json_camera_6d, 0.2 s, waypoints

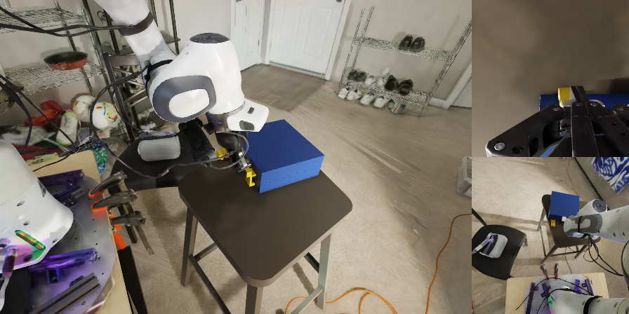R 12 39 636, 17 71 68, -39 -59 71, 0. Camera 441, 3 -77 -64
{"arm": {"position": [0.012, 0.039, 0.636], "rotation": [-0.907, 0.382, -0.177, -0.387, -0.587, 0.711], "gripper": 0.000}}

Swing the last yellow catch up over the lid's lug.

{"arm": {"position": [-0.028, 0.036, 0.646], "rotation": [-0.905, 0.389, -0.170, -0.386, -0.587, 0.712], "gripper": 0.000}}
